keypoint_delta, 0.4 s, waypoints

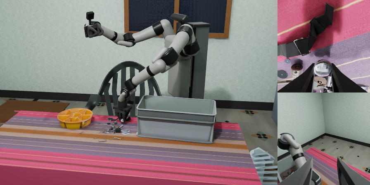R -224 269 1744, 57 -3 -82, -82 10 -57, 37. L -99 800 1694, -1 100 0, 89 1 -47, 25. Camera 829, 0 34 94, 100 0 0

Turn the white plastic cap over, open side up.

R499501500503498503496499498 L500508500489499505508499494
